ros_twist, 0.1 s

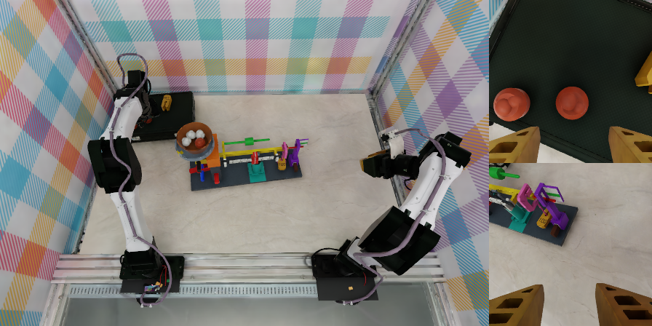R 256 -355 241, 54 54 -64, 51 -82 -25, 36. L 530 379 131, 45 24 -86, 48 -88 1, 47. Camera -163 1 960, 50 1 -87, -1 -100 -1

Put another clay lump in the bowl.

right_twist: {linear: {x: 0.000, y: 0.000, z: 0.000}, angular: {x: 0.00, y: 0.00, z: 0.00}}
right_gripper: {position: 0.036}
left_twist: {linear: {x: -0.006, y: -0.001, z: -0.006}, angular: {x: 0.00, y: 0.00, z: 0.00}}
left_gripper: {position: 0.048}
